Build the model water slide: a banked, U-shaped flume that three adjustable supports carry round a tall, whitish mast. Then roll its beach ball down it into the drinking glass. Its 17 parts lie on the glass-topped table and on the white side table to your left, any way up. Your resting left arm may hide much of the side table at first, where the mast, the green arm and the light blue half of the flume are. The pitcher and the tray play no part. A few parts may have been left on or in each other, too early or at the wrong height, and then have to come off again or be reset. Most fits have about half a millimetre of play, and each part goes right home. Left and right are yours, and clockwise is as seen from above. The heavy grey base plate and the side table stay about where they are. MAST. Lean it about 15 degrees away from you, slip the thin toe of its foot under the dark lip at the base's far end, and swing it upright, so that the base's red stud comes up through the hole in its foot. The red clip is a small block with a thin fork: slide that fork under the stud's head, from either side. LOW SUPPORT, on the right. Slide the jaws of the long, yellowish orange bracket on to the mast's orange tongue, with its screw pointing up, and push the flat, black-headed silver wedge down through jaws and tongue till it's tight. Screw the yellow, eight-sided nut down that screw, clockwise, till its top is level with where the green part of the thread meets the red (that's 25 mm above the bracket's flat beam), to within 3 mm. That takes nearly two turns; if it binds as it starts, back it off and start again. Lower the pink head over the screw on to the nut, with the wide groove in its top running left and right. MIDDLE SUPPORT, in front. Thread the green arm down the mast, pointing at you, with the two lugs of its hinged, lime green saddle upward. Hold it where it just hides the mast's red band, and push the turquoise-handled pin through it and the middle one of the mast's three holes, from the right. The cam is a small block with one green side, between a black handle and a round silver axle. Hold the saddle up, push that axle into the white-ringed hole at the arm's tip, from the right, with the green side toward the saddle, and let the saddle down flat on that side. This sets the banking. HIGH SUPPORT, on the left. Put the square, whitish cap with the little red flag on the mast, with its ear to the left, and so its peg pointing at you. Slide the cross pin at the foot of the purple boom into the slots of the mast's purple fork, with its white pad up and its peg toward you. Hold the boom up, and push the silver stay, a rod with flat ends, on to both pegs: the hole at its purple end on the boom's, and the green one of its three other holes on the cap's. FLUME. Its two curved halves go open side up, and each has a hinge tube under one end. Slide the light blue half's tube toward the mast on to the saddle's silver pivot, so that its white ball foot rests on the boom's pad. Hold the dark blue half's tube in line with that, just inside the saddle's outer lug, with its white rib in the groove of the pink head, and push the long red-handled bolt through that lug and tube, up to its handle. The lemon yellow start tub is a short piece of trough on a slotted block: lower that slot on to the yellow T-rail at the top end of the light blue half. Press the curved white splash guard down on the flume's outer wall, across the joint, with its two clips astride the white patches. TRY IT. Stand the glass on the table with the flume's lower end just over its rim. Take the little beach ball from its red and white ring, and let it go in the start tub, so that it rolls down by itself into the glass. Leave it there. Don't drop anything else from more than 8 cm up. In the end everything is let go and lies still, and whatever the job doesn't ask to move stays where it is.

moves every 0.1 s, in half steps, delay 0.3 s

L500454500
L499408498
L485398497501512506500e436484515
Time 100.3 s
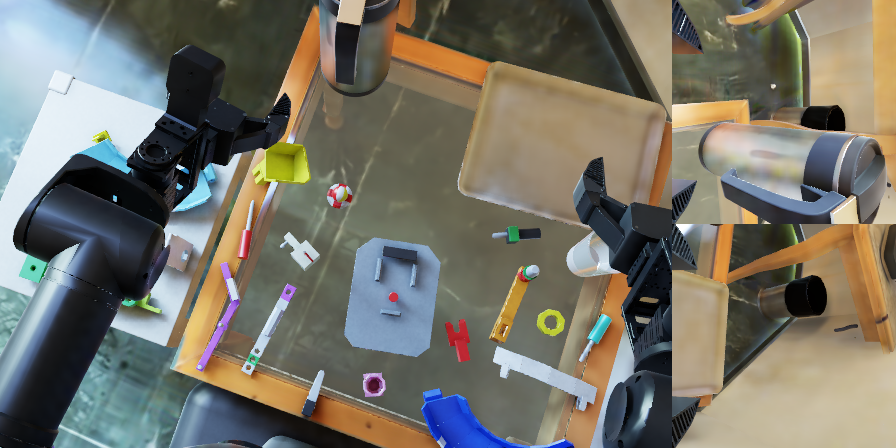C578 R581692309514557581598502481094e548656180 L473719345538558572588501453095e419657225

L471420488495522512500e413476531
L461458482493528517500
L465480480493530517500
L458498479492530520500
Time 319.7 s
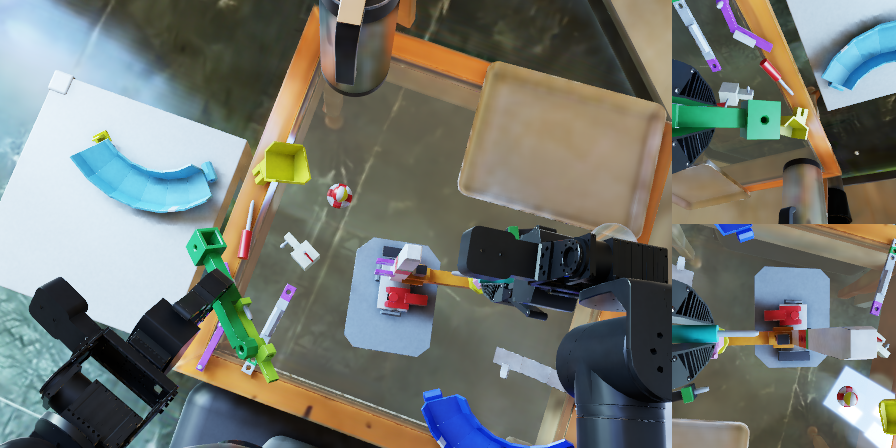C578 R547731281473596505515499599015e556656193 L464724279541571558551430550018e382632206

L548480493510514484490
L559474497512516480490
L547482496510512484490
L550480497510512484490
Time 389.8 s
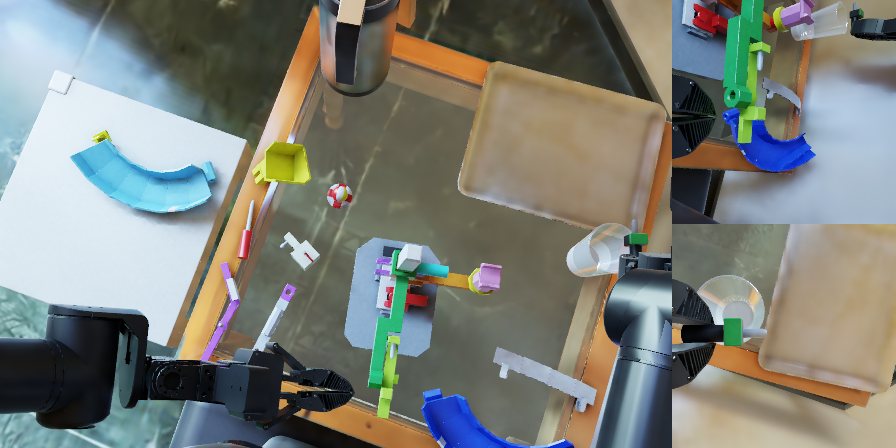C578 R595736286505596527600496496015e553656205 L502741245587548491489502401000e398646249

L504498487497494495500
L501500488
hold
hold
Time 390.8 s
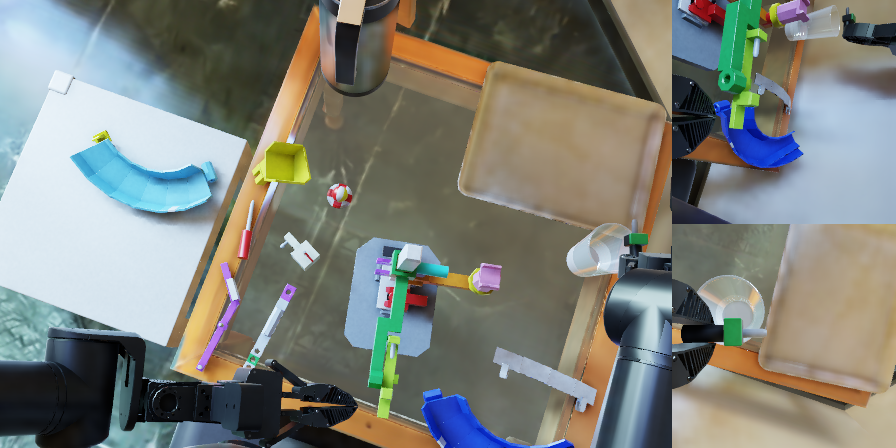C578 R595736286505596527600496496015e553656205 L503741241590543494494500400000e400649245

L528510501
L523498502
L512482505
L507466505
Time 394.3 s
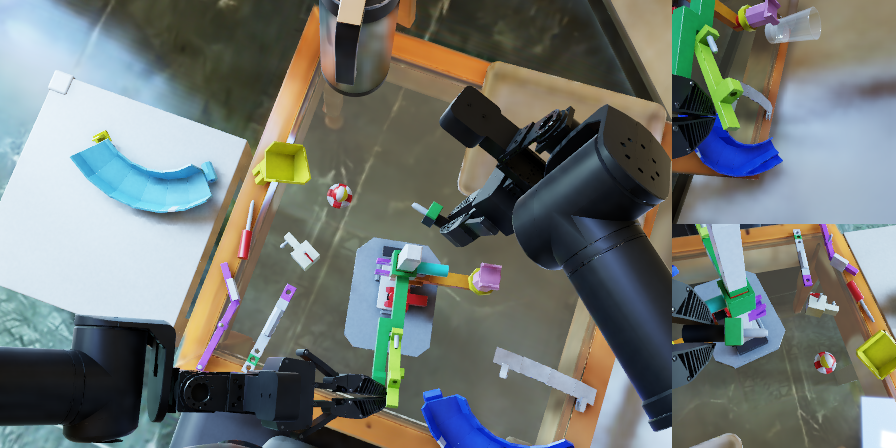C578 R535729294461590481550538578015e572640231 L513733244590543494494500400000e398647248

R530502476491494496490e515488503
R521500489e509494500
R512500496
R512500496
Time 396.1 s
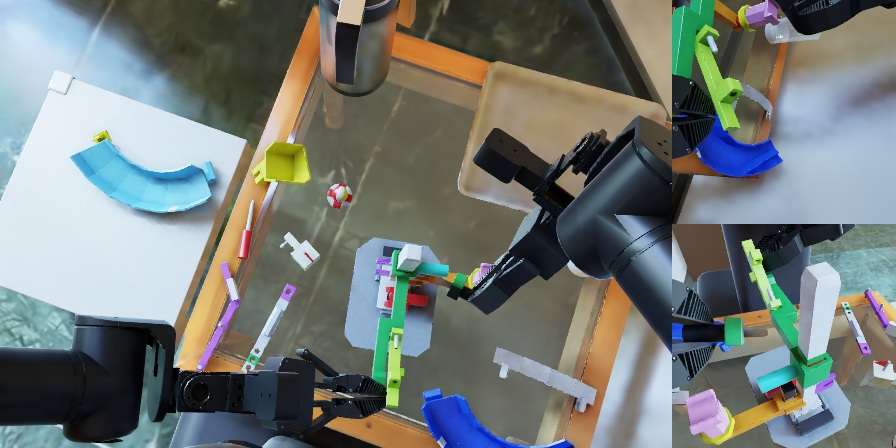C578 R542726273453574452541566562015e580634233 L513733244590543494494500400000e398647248

hold
R495502498500496500490e497498504
R487508484497488499490e496496509
R478516466496480500490e490494516
R474522453493472499490e487492523
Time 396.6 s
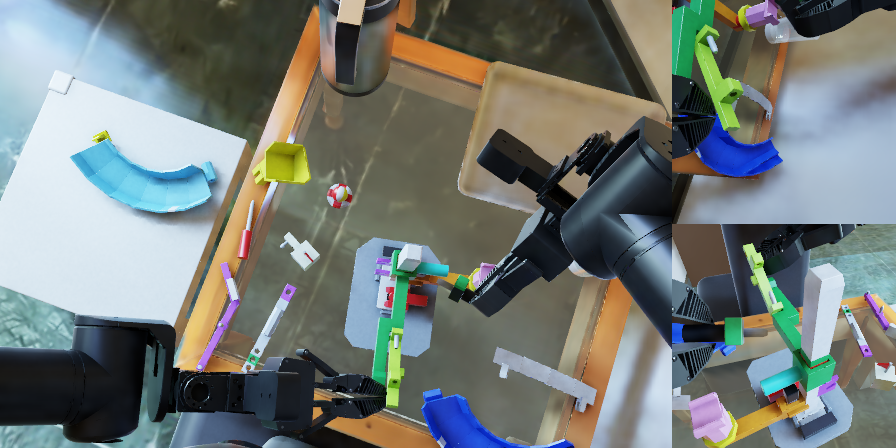C578 R542726272453573451541567561015e580634234 L513733244590543494494500400000e398647248

R482526444490468498490e484490526
R493524443491470496490e484488526
R507522447493474495490e489488522
R510516459494478496490e489490519
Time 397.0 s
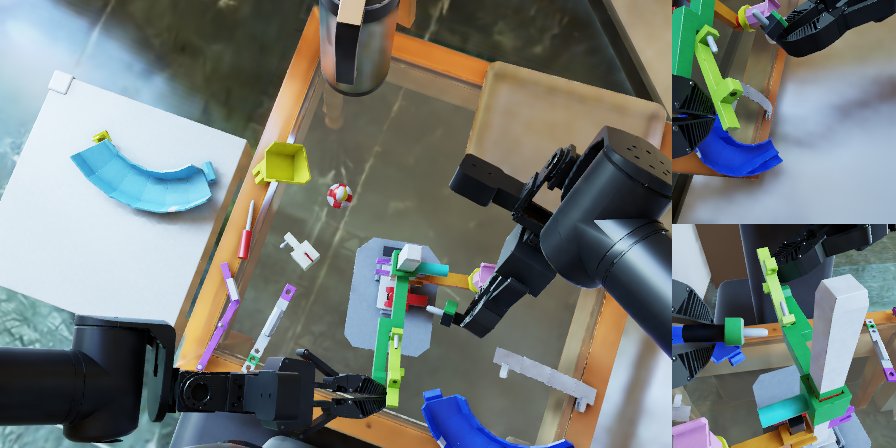C578 R539729264461571442532570564015e579632237 L513733244590543494494500400000e398647248

R508510476494486496490e489494514
R501504493499494498490e492498506
R494500501
R494498501
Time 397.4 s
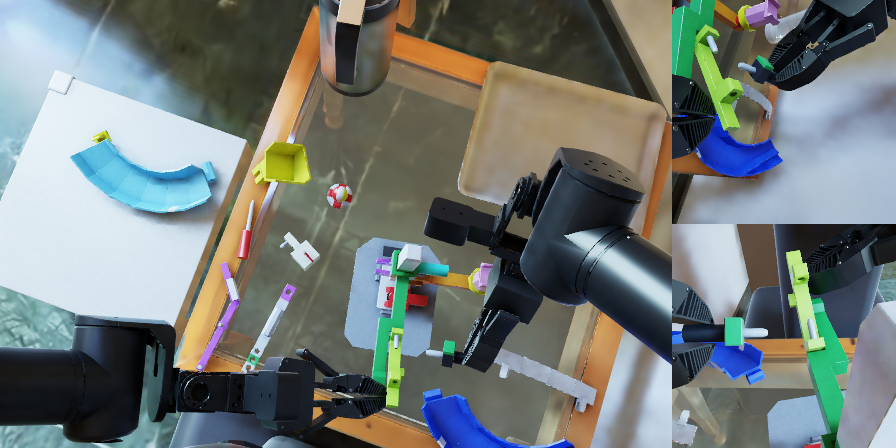C578 R541733254473568432524573564015e577630240 L513733244590543494494500400000e398647248

hold
hold
hold
hold
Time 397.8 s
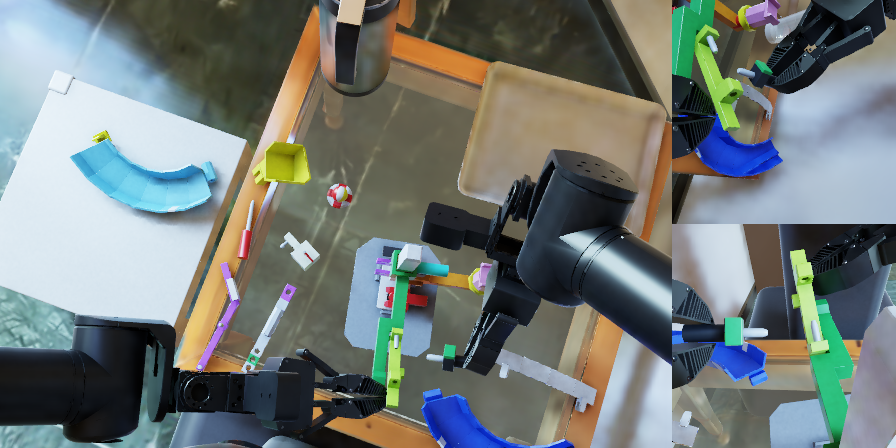C578 R541733254475568432523573565015e577630241 L513733244590543494494500400000e398647248

R498502501e499498503
R495504503508496503490e505488506
R493508504513492504490e516478510
R490506498517492507490e524468512
R492508488519494506490e531460511
R494504480516496505490e531458511
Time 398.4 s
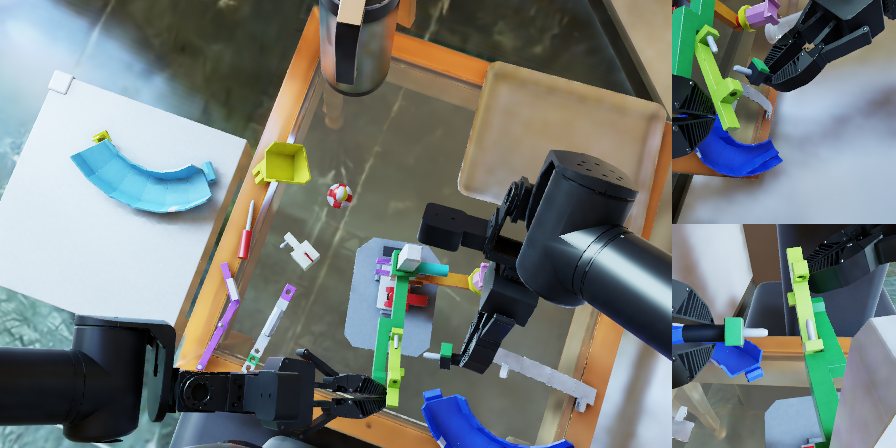C578 R539734254474571434521570568015e578628242 L513733244590543494494500400000e398647248

R498502474511500503490e527462509
R503500476508502503490e522468504
R504500482505502502490e516478501
R504498491e507490501
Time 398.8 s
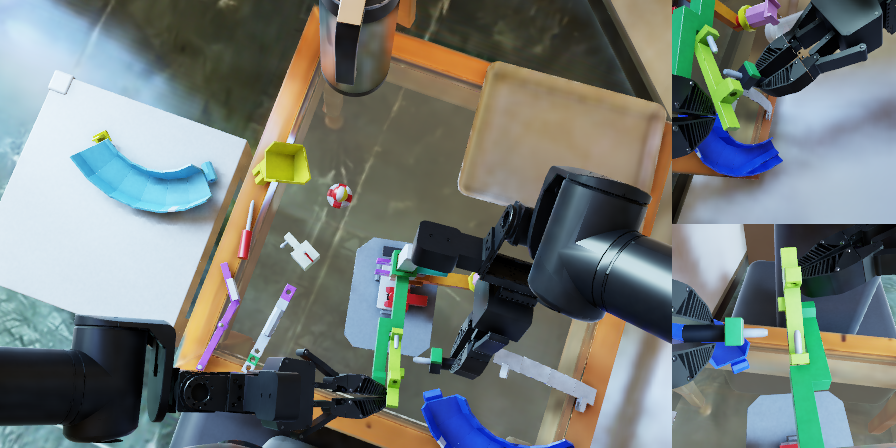C578 R537736253472578443516562577015e583621244 L513733244590543494494500400000e398647248

hold
hold
hold
hold
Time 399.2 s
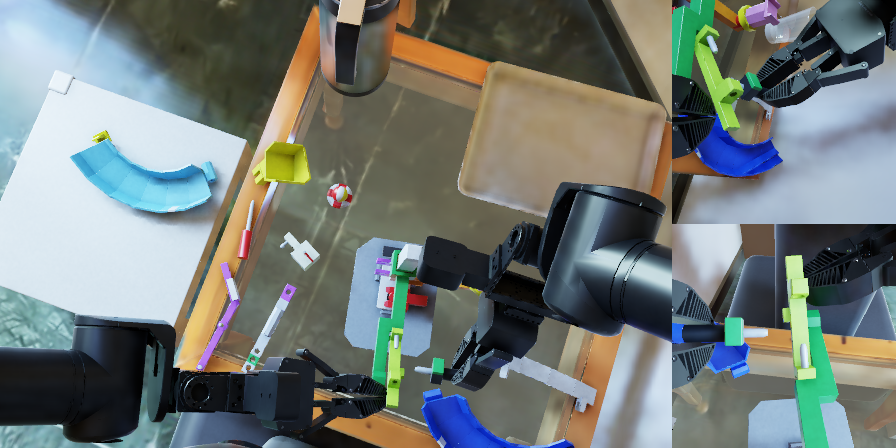C578 R537735250471579446517559579015e586617245 L513733244590543494494500400000e398647248

hold
R495502498503498501490e498496505
R484508495511494503490e497484513
R475510486518490509490e494470523
R474508480521490510490e491458531
R491504478521496505490e493454530
R504500482517500502490e495458525
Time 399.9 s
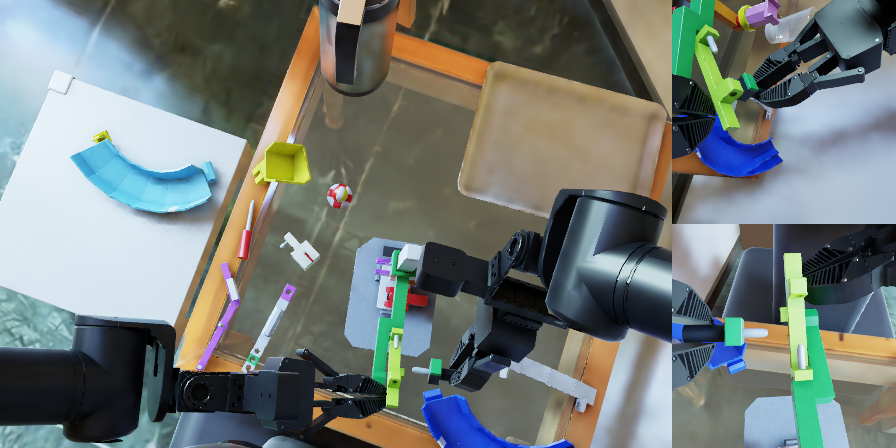C578 R535737250469582451514555582015e586615246 L513733244590543494494500400000e398647248

R509498486509502500490e495472516
R505500493e496488509
hold
R496500500
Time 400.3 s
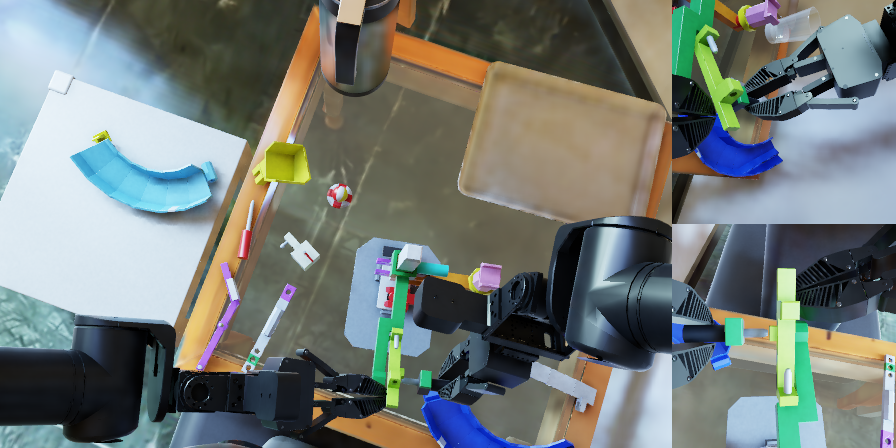C578 R534738247466586463512543589015e585607251 L513733244590543494494500400000e398647248

R496500500
R496500500
hold
R490506503e493506504
R475516504e480518506
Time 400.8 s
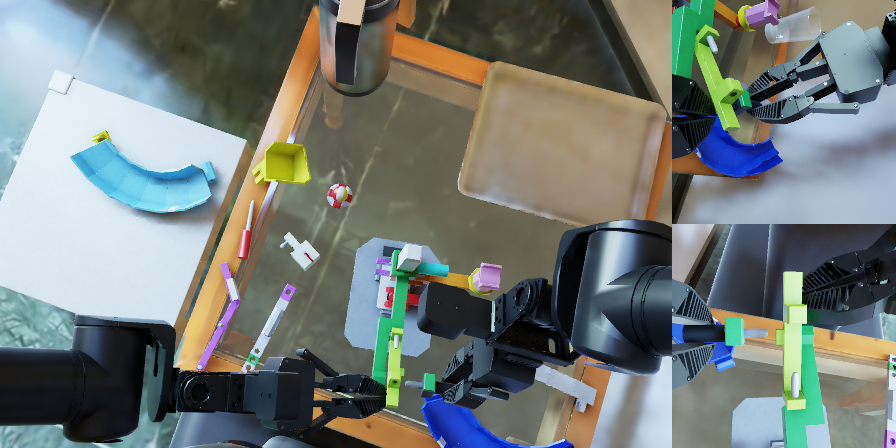C578 R534738246466587463513543589015e585606252 L513733244590543494494500400000e398647248

R470520502e478522505
R480512501e487514502
R496504500
hold
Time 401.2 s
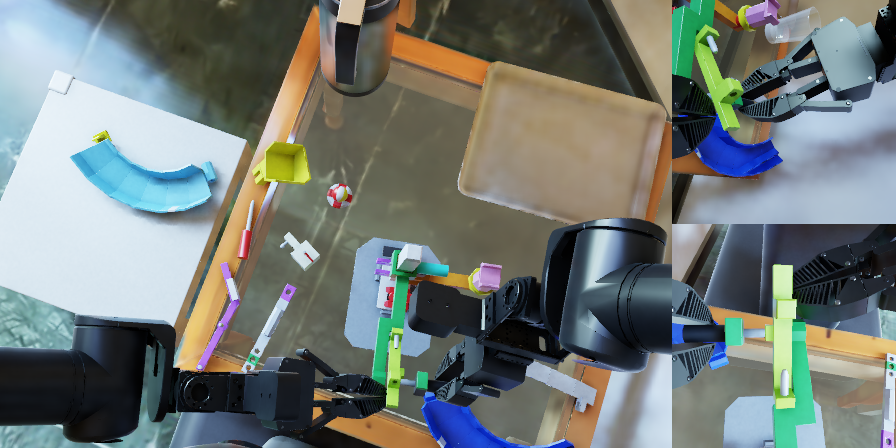C578 R531740246466587463512543590015e583607252 L513733244590543494494500400000e398647248

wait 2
R493500499498500505490
R488500499498502510490
R492502502499502507490
R498502501
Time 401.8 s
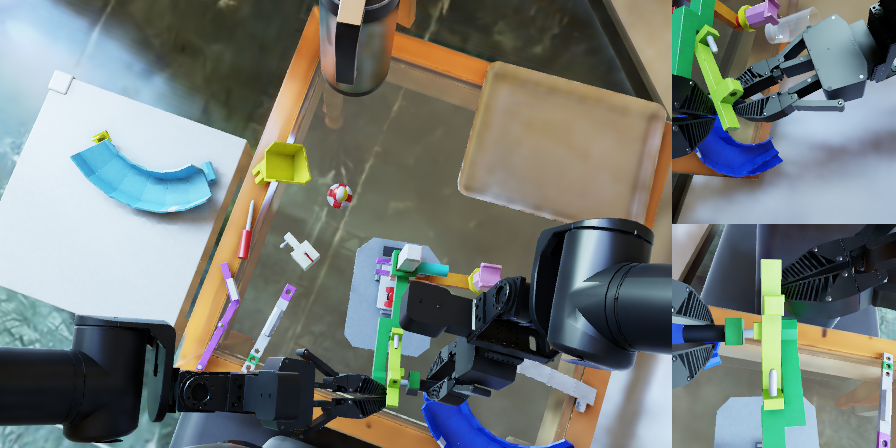C578 R529740247466586463512543590015e582609252 L513733244590543494494500400000e398647248

R496500500
R496500500
R493500499e507506492
R491498500e507508492
